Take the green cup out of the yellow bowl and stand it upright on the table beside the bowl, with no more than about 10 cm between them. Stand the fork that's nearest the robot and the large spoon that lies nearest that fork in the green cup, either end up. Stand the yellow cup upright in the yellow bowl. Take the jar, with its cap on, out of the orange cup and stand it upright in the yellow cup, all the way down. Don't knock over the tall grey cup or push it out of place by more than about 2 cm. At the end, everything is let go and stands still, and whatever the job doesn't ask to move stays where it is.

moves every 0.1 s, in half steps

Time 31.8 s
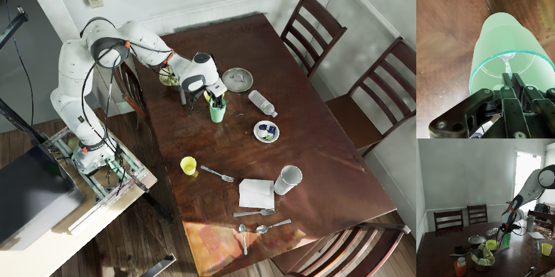C563 R521798449528596495518500598008e413668426

R496498498500500500514
R496498496500500500513
R490484497500500500513
R483472496500500500512
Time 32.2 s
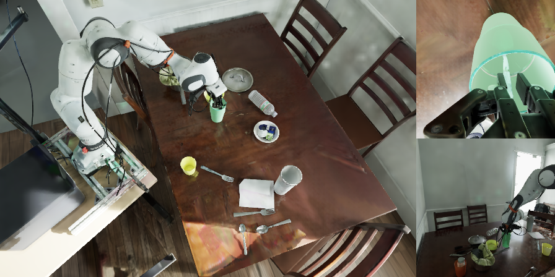C563 R520798449528596495518500598021e412667426

R477444497
R469422496
R469408496
R471406495
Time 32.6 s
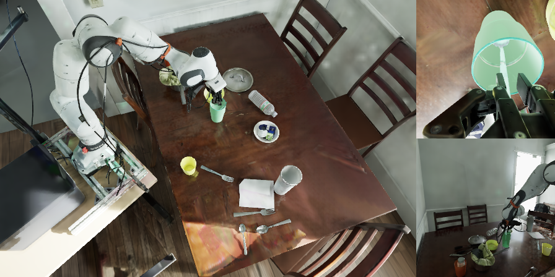C563 R519788449527596496517500599022e408663423

R481428472500502502500
R490450449501506506500
R499476422501506508500
R507492405501506510500
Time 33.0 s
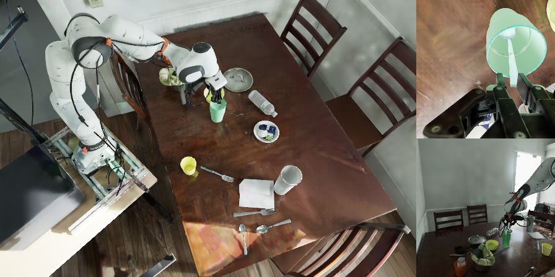C563 R518779443524597496520500598022e404659418

R509500406503506510500
R511504408503506512507
R514506412505506511507
R518508411505508511505
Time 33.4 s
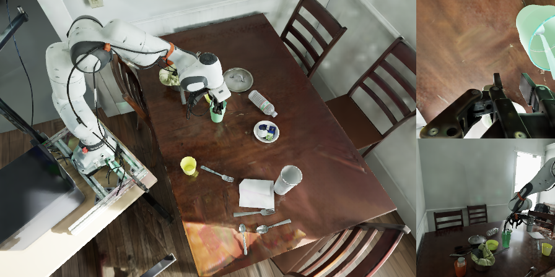C563 R519780428518598497523499597029e406658414

R517506438503506508500
R521512437503506508500
R525520435503506510500
R529526420503506512500
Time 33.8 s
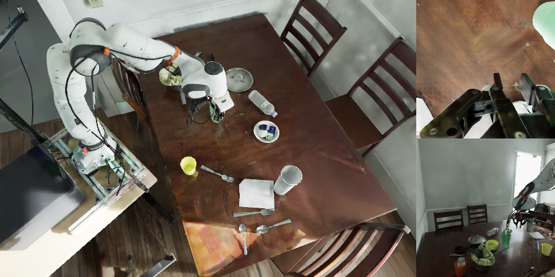C563 R520780417513599499527498596029e407659411

R529526434501504508500
R532530430501506508508
R532536430501506508508
R533540422503506510506
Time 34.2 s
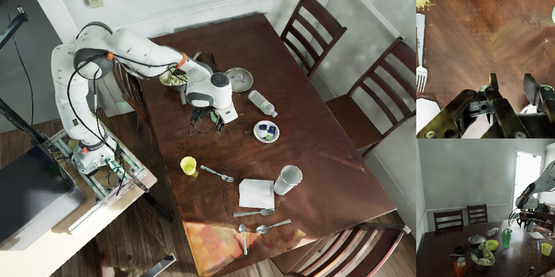C563 R521783407508600500529497596037e412661409

R531534436501506508500
R532538432501506510504
R532542430501506510500
R535548421501506512500
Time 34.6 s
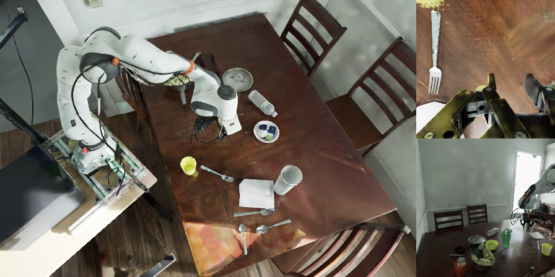C563 R523786396502600502532498595041e417664407

R533542436501506508500
R533548434501506508500
R532552432501506510500
R533558424503508512500
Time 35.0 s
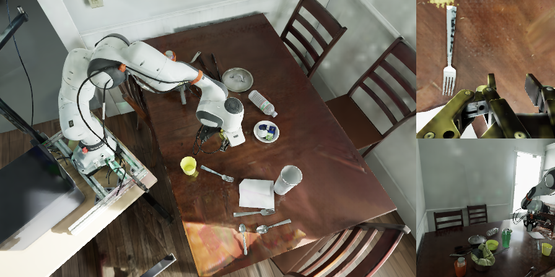C563 R525791386497600503535498593041e423668405

R531550438501506508500
R533554434501506508500
R532560432501506510500
R534566426503508512500
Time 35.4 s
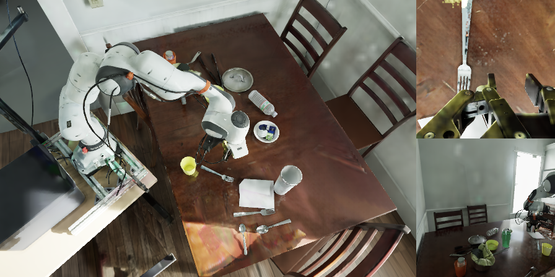C563 R526796376492600505538498592041e429674402

R531558438503506508500
R531566436501506508500
R529568438501506508500
R527570440501506510500
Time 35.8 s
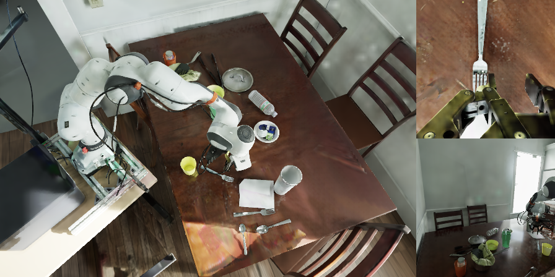C563 R528803367488599507541499591041e435681398

R526566445501506508500
R521566453501506508500
R516560466501504506500
R513556474501504506500
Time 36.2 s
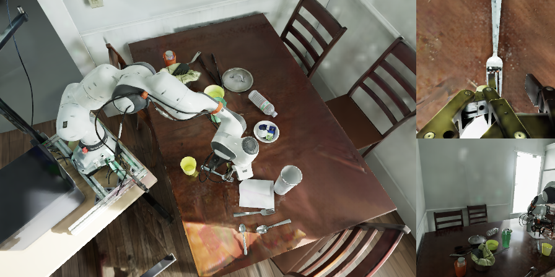C563 R528809361484598508543499590041e439688394

R512550481
R510544483
R508540483500504502500
R508538485
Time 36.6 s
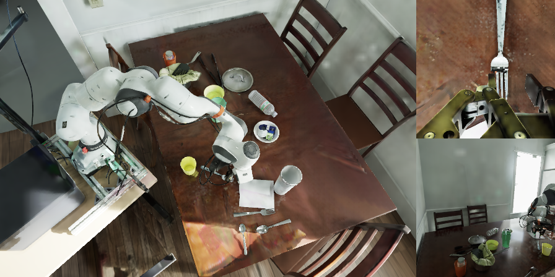C563 R528813360483598509544500590041e441691393

R506536483500504504500
R506536483
R507532487
R509528489
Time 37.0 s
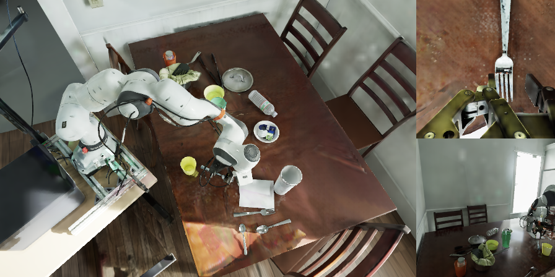C563 R528815358481598510545500589041e442693392

R509524493
R509522493
R509522493
R507522493
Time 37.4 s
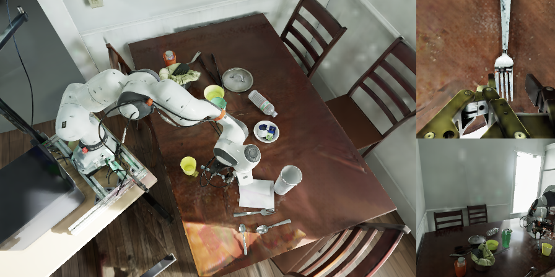C563 R528816358481598510545500589041e442694392

R505520493
R505514495
R506508497
R504500500
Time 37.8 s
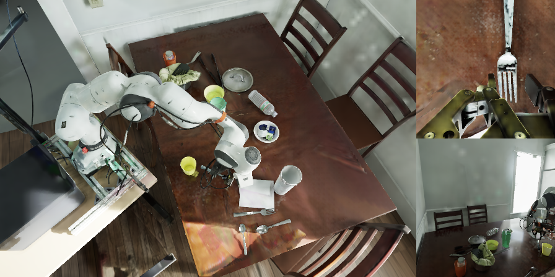C563 R529818357481598510545500589041e443696391

hold
R500496502
hold
hold
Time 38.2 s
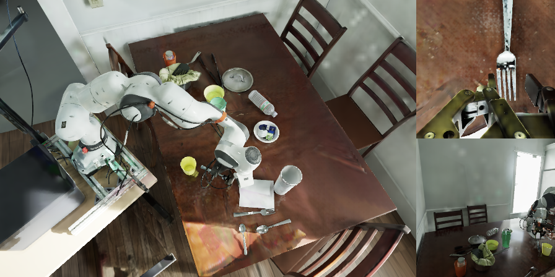C563 R529818357481598509545500589041e443697391

hold
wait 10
R502510498
R507520495500496500500
R505530495
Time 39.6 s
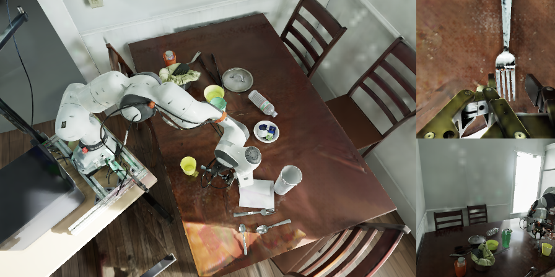C563 R529819358481598510546500589041e444697391

R504538496
R501540494
R501538492
R505530489
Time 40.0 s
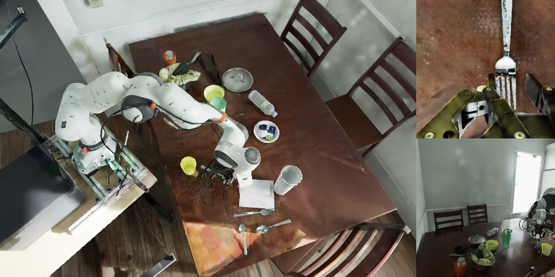C563 R528822359480597510545500589041e444698391

R507522489
R509516489
R511516489
R511516489500498496460
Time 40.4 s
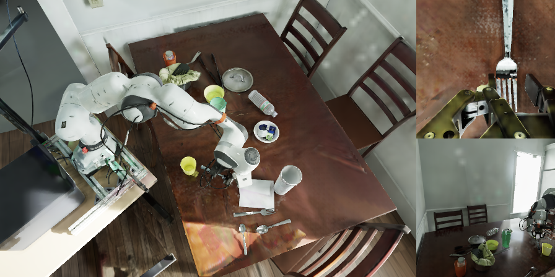C563 R528822358480597510545501589040e444698391

R511516489500498496460
R509514491500498498462
R507512495500498498472
R508508497500498498482
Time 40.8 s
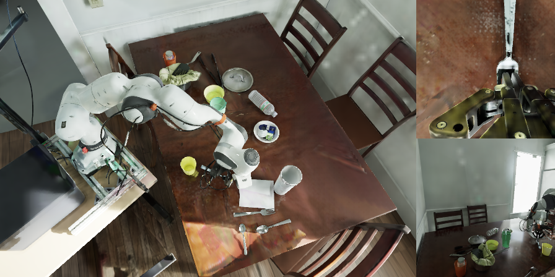C563 R528824357481598509545501589004e444699391

R508506497500498498493
R506502499
R504500500
hold
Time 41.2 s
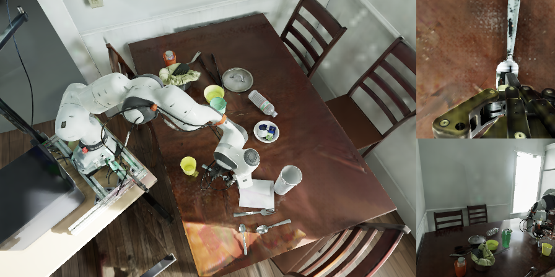C563 R529824357481598509545500590000e445699391

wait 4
R498490500
R496478500
R495456507496504496500
R492434515491508493500
